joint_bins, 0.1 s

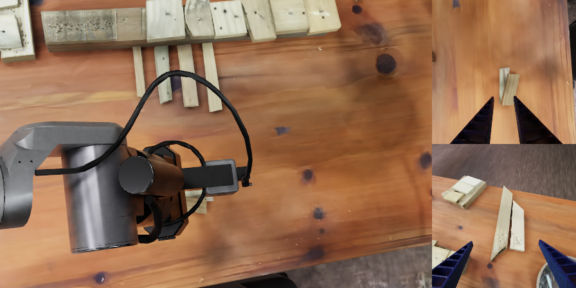R joints -22 -39 -9 -104 -46 68 -97, 533 -321 189, 76 21 -61, 27 -96 1, 103. L joints -75 64 -100 -127 60 37 90, 220 73 43, -4 -43 -90, -100 2 4, 33. Camera 186 162 844, 12 -18 -98, -15 -97 16

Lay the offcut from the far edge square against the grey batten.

128 128 128 128 128 128 128 255 125 127 124 130 133 125 143 83
